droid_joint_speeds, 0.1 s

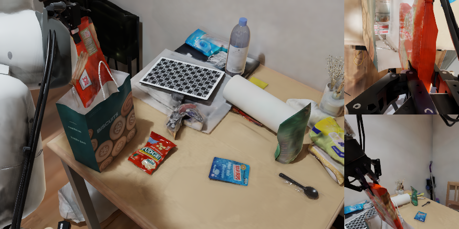R joints 33 27 22 -69 -23 72 -137, 444 391 428, -5 -45 -89, 18 -88 44, 24. Camera -8 -330 971, 54 44 -72, 64 -77 0

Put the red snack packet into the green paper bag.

[-0.04, -0.02, -0.01, -0.23, 0.01, 0.20, 0.03, 0.73]
